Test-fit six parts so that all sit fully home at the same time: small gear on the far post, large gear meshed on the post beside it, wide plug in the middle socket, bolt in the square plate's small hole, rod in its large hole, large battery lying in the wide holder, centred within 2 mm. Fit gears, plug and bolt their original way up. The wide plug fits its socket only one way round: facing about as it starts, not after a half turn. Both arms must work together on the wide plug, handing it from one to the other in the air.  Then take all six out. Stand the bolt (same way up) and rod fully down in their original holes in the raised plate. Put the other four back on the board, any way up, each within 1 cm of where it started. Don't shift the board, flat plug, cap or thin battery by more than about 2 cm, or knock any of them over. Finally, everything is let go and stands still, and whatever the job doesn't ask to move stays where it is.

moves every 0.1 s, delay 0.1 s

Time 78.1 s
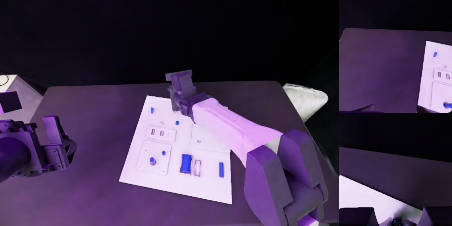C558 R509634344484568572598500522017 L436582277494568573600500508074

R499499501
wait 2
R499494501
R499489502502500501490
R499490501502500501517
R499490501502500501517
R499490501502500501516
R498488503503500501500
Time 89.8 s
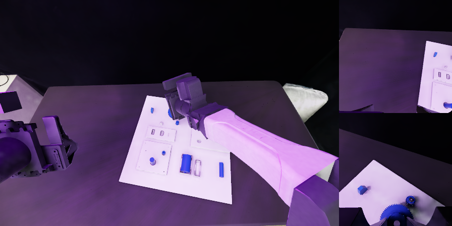C558 R506625331466565569590500544030 L436582277494568573600500508074

R496496511503501502490
R496494511503501502490
R496493511504501502490
R496493511504501502490
R496493511504501502490
R496493511503501502490
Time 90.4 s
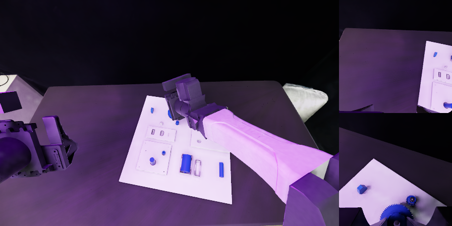C558 R505626331466565568590500544030 L436582277494568573600500508074

R498494508503501502490
R499496505
hold
R502501500
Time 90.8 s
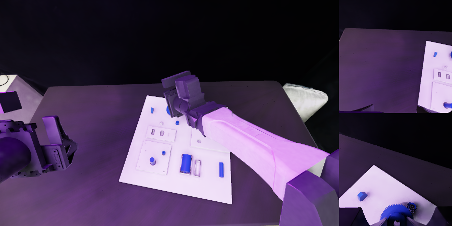C558 R504624333465562571590500544030 L436582277494568573600500508074

R502502499
R502502499
R502502499
R502502499
R502502498
R501502498
R501502498
R501502498
R501506498498500499490
R501509497
R501509497
R502511497497500498490
R501513497497500498490
R502514498497500498490
R501513498497500498490
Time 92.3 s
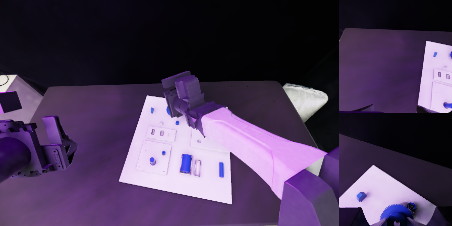C558 R504625334466562570590500543030 L436582277494568573600500508074

R501511498
R501510498
R501508498
R501507498
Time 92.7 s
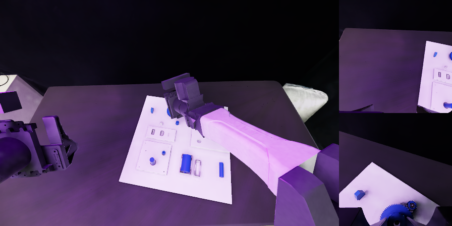C558 R504627333466563570590500543030 L436582277494568573600500508074

R501507498
R501507499
R501507499
R501507498
R501507498
R501505497
R501504496
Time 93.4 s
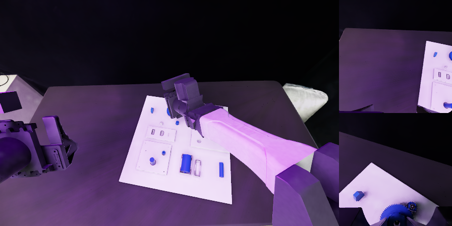C558 R504628334467563570590500543030 L436582277494568573600500508074

R501503496
R501503496
R502503496
R501503496
R501503496
R501503496
R501503497
R501503497
R501503497
R501503497
R501505499496500499490
R500507500494500498490
R500508501493500497490
R500510502492500496490
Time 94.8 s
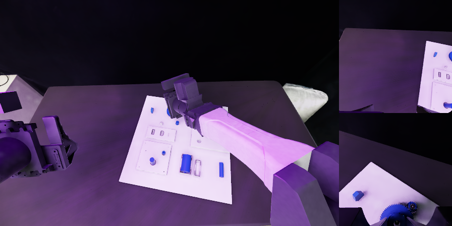C558 R504629334467564569590500543030 L436582277494568573600500508074

R500508504493500497490
R500506504494500497490
R500501503496500498490
R500500503
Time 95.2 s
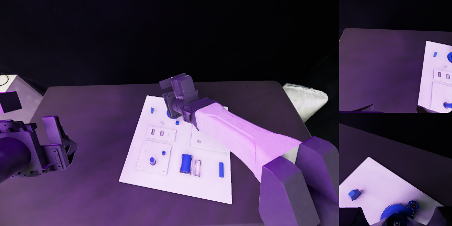C558 R504632334469570564590500543030 L436582277494568573600500508074

R500500503
R500500503
R499499503
R499499503
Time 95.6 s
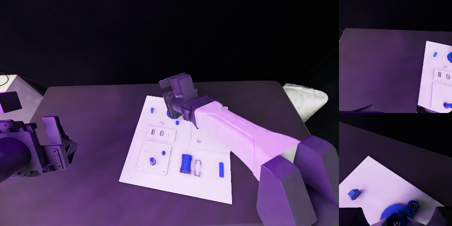C558 R504632334470571563590500543030 L436582277494568573600500508074

R499499503
R499499502
R499500502
R499499502
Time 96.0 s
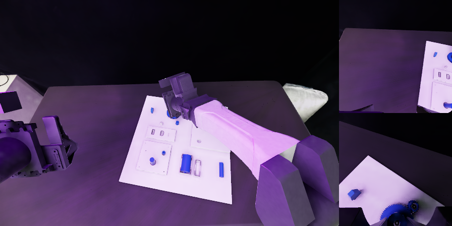C558 R504632334470572563590500543030 L436582277494568573600500508074

R498499502
R498500502
R499500502
R499496502
R499491502502500501490
R499492502502500501516
R499492502502500501516
R499492502502500501515
R498491502
R498489504503500502500
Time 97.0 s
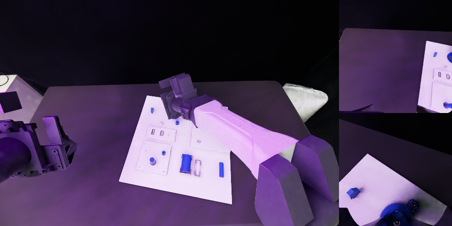C558 R504633334471573562590500543045 L436582277494568573600500508074

R498489504503500502500
R498489504503500502500
R498489503503500502500
R498481503504500502500
R498472504505500503500
R498466504506500503500
R498459504507500504500
R500451503509501504500
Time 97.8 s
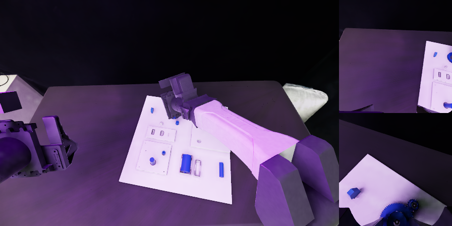C558 R504632334470572562590500543044 L436582277494568573600500508074

R502448502510501505500
R514444497514504506500
R526445493518506507500
R545458490522510507494
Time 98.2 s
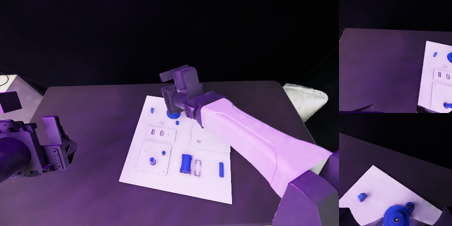C558 R505620333468566568590500543044 L436582277494568573600500508074

R560466495526515508494
R568472499528518508500
R568472501530519508500
R565468501532518509500
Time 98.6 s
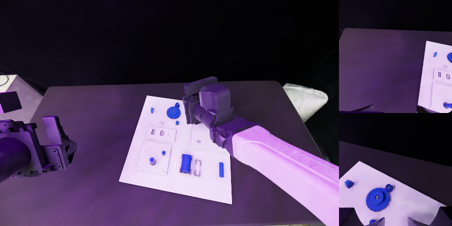C558 R523619324474555580595498532038 L436582277494568573600500508074

R562464499533518509500
R562461499534518509500
R562460498534518508500
R551469499528515507500
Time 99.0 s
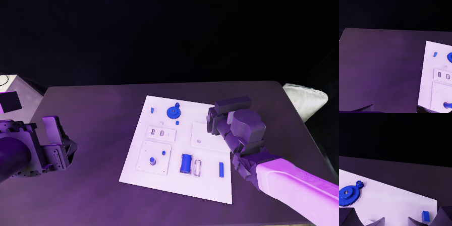C558 R544620319487536592599497515038 L436582277494568573600500508074

R540478499522512506500
R525489502514508505500
R516504502507505503500
R511522500500503502500
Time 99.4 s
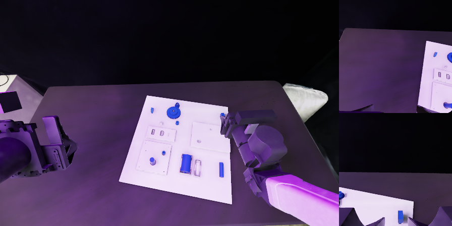C558 R555617318496521598600499505038 L436582277494568573600500508074

R509533497495502501500
R507525496496502501500
R505512497
R504502498
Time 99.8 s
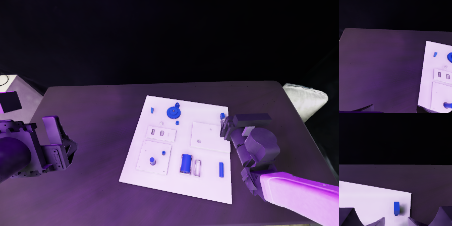C558 R557625318497526597600498503038 L436582277494568573600500508074

R504500499
R504500498
R503502498
R502502499
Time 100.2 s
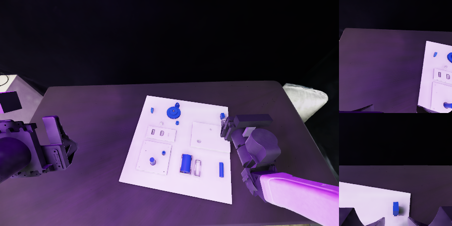C558 R558625318498524597600499502038 L436582277494568573600500508074

hold
hold
hold
hold
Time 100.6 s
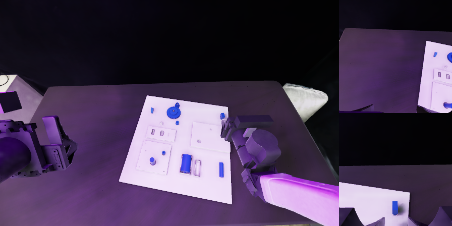C558 R558625318498524597600500502038 L436582277494568573600500508074

hold
R499503509
R499506516501500500500
R498506522
R498496521504500501500
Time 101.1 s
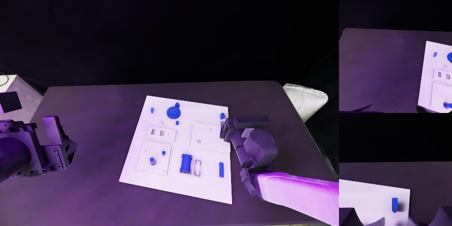C558 R558630318498527596600500502038 L436582277494568573600500508074

R497488521506500501500
R498487521506499501500
R498490521505499501500
R498492519504499500500
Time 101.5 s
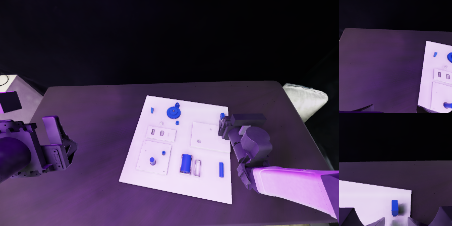C558 R558631322499526597600500501038 L436582277494568573600500508074

R497494515504499500500
R496496512503499500500
R496497510
R496496509
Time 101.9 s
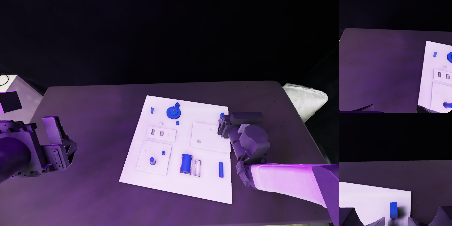C558 R558633323499525597600500501038 L436582277494568573600500508074

R496496509
R496496508
R497496508
R497496508
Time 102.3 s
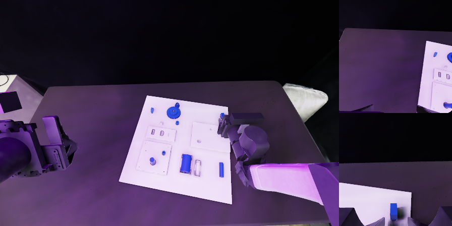C558 R558633324499524597600500501038 L436582277494568573600500508074

R497496508
R497496506
R497497504
R497500501
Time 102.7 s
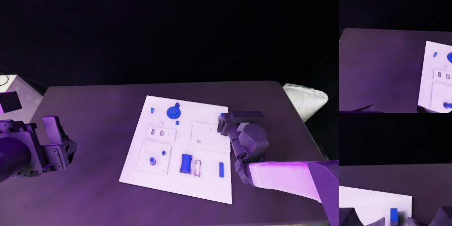C558 R558632326499522597600501501038 L436582277494568573600500508074

R498502500
R498503499
R499502499
R499503499
R500502499
hold
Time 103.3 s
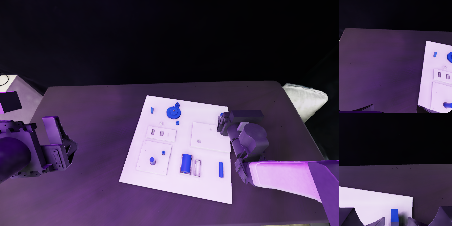C558 R558632326499523597600501501038 L436582277494568573600500508074

hold
hold
hold
hold
R500499500499500500462
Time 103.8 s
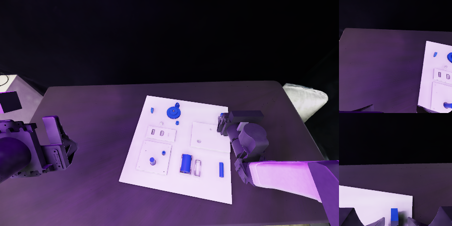C558 R558632326499523597600501501038 L436582277494568573600500508074

R500499500499500500462
R500499500500500500476
R500498500500500500491
R500497500501500500491
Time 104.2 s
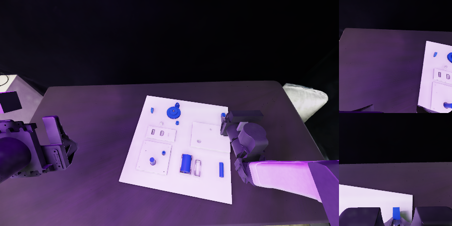C558 R558633326499525597600500501010 L436582277494568573600500508074

R500497500501500500491
R500497500
R500497500
R501498500
R500498500
R500498500
R500498500
R500498500
R500498500
R500498500
R500498500
R500498500
R500498500
hold
R500490502502500500491
R500481503504500501491
R499473505506500501491
R499469506507500501491
R499465504505500501491
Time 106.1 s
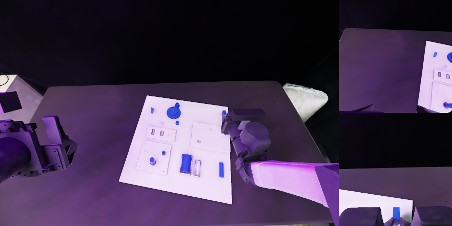C558 R558628327498521598600501502010 L436582277494568573600500508074

R499461503503500500491
R487467494 L508504506498501500460
R475478485 L516507511496501500460
R466492478497501500491 L522511516494501500464
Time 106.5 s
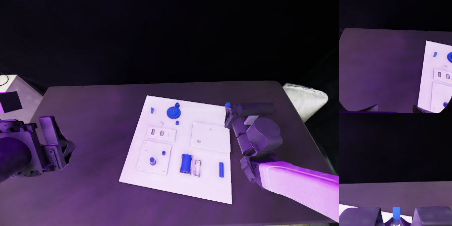C558 R556614327497512599600501503010 L436583278495568573600500507050

R465507472494503500491 L528511520493501499486
R471517469492505499491 L528511521492500499506
R476518469492507499491 L528511521492499500500
R487515476493508500491 L521509514493498500500
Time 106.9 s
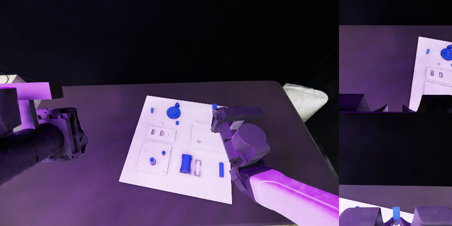C558 R540610320492511599600500508010 L446587285499573568600500502024

R487512476494508500491 L521510512492498500500
R484510475495508501491 L522511513491498500500
R479511471495508500491 L527512518491499500500
R483512476495507500491 L522513512492499501500
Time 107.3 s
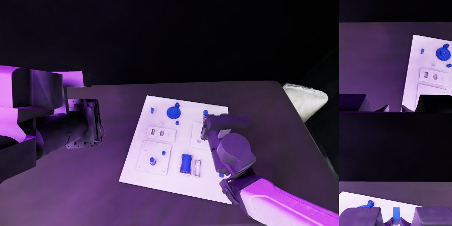C558 R531610314493512599600500507010 L454590291500578563600499501022

R486512476495508500491 L522514510491499501500
R486512475495509500491 L523513511490499501500
R481511472495509499491 L528513517490499501500
R485511476495507499491 L522513511491499501500
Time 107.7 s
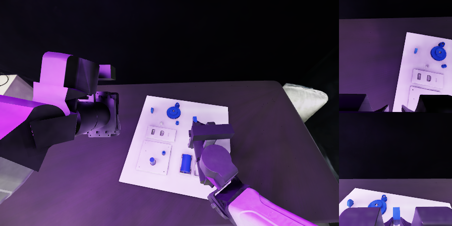C558 R520610307494512599600501506009 L462594296501582557600499500022

R484512482496507499491 L523516505491499501500
R482512488497508499491 L525517503491499501500
R474513489497508500491 L531517507491499501500
R476514492497506499491 L526515505493499501500
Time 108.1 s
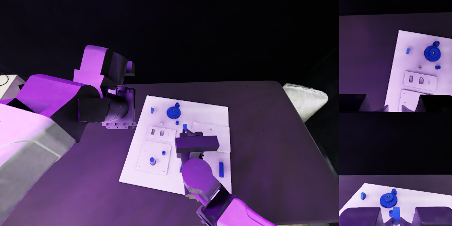C558 R511611301495513599600501505009 L470598301502585552600499499022

R475520496496506499491 L526516497494499501500
R476524501496507498491 L527516491495498501500
R472526503496507498491 L531515492496498501500
R475524500496506498491 L528516494497498501500
